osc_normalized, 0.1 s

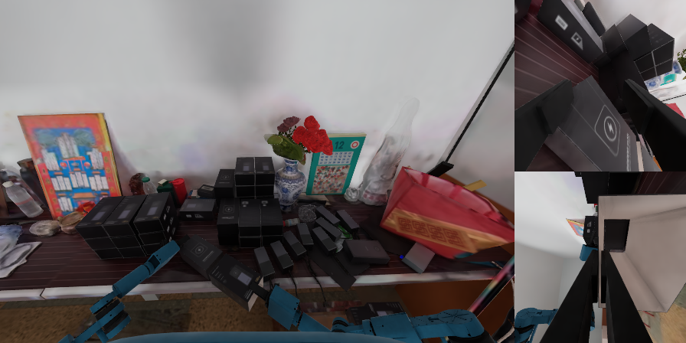R 365 12 88, 53 85 2, 2 1 -100, 2. L 539 326 108, 87 -39 -28, -3 -63 78, 54. Base. Camera 55 -2 776, 85 0 -53, 0 -100 0

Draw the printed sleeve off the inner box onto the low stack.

[-0.009, -0.006, 0.023, 0.014, 0.010, -0.011, 0.95, -0.010, -0.012, 0.004, 0.001, 0.006, -0.001, -0.52, 0.000, 0.000, 0.000]
